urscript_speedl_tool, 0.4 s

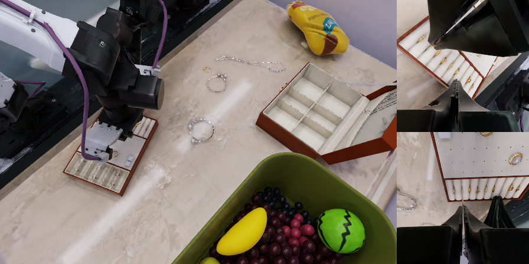R -147 554 315, -2 100 0, -93 -2 36, 1. L -197 583 362, -6 55 -84, -80 -53 -29, 0. Camera 622, 0 89 45, 100 0 0

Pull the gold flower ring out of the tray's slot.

speedl(in_tool([0.001, -0.001, 0.001, 0.00, 0.00, 0.00]), a=5) # right
rq_move(255) # right
speedl(in_tool([0.002, -0.003, -0.001, 0.00, 0.01, 0.00]), a=5) # left
rq_move(255) # left
